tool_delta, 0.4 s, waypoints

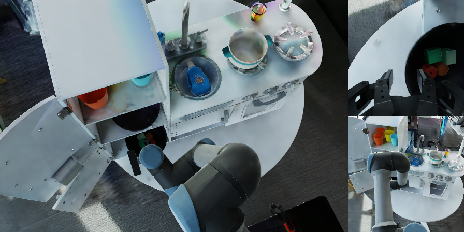R -85 1411 258, -5 98 17, -31 -17 93, 40. Camera 1119, 0 96 29, 100 0 0

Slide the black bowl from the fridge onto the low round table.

R500501521500500500501
